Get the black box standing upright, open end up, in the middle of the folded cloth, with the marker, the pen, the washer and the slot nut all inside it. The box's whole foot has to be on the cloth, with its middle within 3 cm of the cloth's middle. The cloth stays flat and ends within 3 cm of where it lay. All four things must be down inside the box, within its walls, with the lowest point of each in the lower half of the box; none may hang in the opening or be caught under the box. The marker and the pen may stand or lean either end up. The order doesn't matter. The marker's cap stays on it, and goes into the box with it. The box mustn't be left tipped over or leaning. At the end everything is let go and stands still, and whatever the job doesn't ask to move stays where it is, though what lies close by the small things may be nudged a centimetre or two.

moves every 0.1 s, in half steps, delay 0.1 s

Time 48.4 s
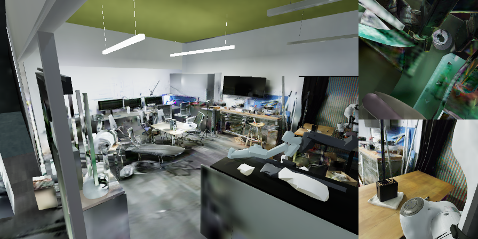C514 R999815999528596492475499403034e999647999

hold
hold
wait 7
R500500500500502500489
R500498500500502500489
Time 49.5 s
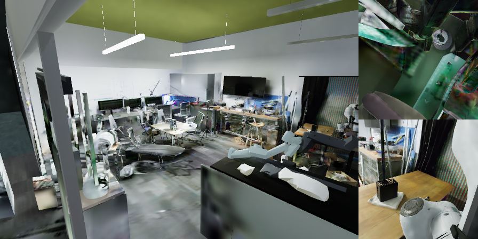C514 R999815999528596492475499403032e999647999

R502498501500502500492
R504494501
R502490501500502497500
R499486502498502496500
R493474503497502490500
R489462505497502488500
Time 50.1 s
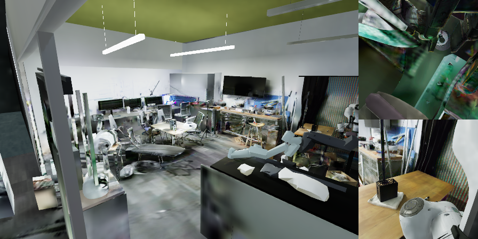C514 R999814999529595492475500403024e999647999

R485454504495502487500
R482450504495500487500
R489458502495498489500
R494468498493498493500
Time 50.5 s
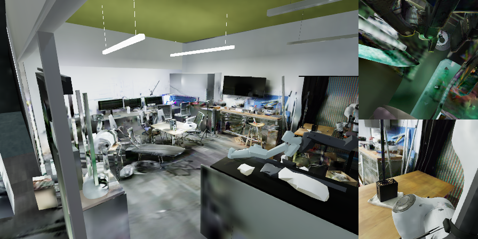C514 R999810999534594492473501404024e999646999

R499476494493498495500
R502480494493498495500
R502482494495498497500
R501482496495498497500
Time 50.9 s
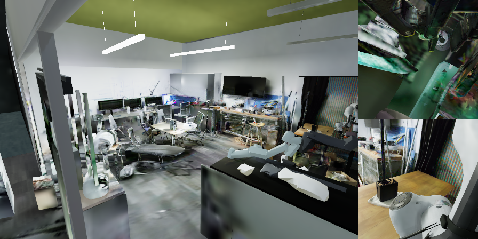C514 R999809999535593491473501404024e999645999

R500484497
R500488500
R500494500
hold
